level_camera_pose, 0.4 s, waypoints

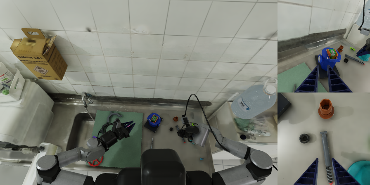R 300 1114 283, -16 92 36, 97 7 24, 29. L -51 988 311, 75 21 63, 66 -27 -70, 19. Camera 1170, -1 88 48, 100 1 0
R575779321484592536597507524029 L487747328575521563566473430019

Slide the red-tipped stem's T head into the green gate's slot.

R576781320485592535593500537029
